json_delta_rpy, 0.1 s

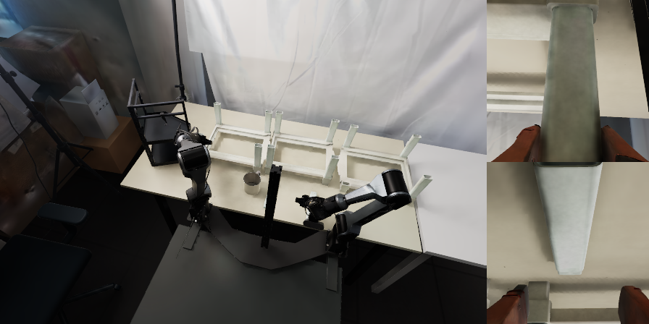R 127 -183 80, 64 -2 -77, 5 100 2, 58. L 289 395 165, 70 -1 -71, 0 100 -1, 35. Camera -542 -38 1048, 64 17 -75, 25 -97 0

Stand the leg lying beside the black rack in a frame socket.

{"right": {"position": {"x": -0.8, "y": -0.1, "z": -4.0}, "rotation": {"roll": -0.1, "pitch": 0.0, "yaw": 0.2}, "grip": 0.59}, "left": {"position": {"x": 1.1, "y": 1.3, "z": 3.0}, "rotation": {"roll": 0.2, "pitch": -0.5, "yaw": 0.2}, "grip": 0.00}}
